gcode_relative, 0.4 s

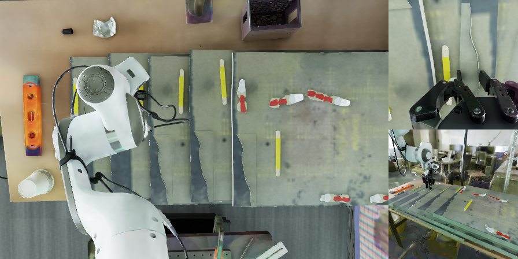R 644 193 60, -3 2 -100, 7 100 2, 38. Camera 614 9 1046, -6 -1 -100, 2 -100 1

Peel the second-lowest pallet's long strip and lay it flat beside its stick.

G91 G1 X-0.3 Y0.4 Z-0.8 A-0.2 B-0.2 C0.2 S0.0
